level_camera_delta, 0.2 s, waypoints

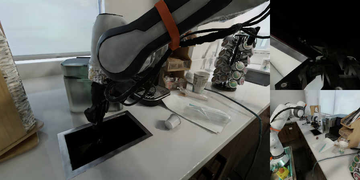R -121 314 367, -17 98 -5, -29 -10 -95, 23. Camera 351, 2 43 90, 100 -4 0

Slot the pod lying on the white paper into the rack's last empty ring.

R499500501500500501507
